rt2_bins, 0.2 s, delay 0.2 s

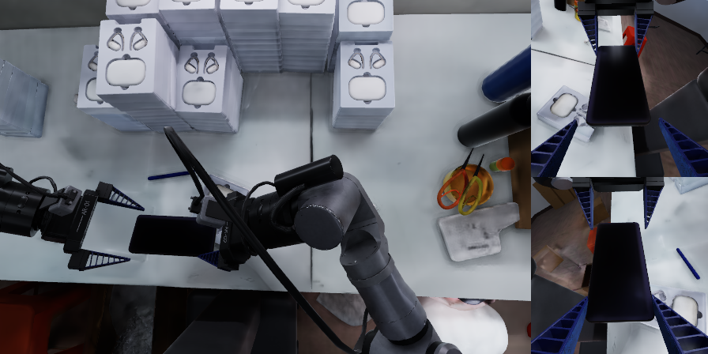R 283 -65 266, -19 84 -50, 92 -1 -38, 78. L 287 82 269, -21 -86 -46, -92 2 39, 103. Camera 328 -237 868, 12 9 -99, 2 -100 -9

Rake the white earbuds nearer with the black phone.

0 128 128 128 128 128 128 164 128 125 128 128 128 128 9
